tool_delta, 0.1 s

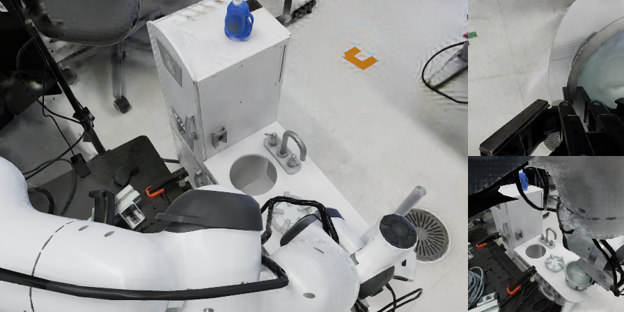R 302 1009 253, 2 100 1, -47 0 88, 11. Camera 1113, 0 86 52, 100 0 0

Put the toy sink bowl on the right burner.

R501499504500503500489
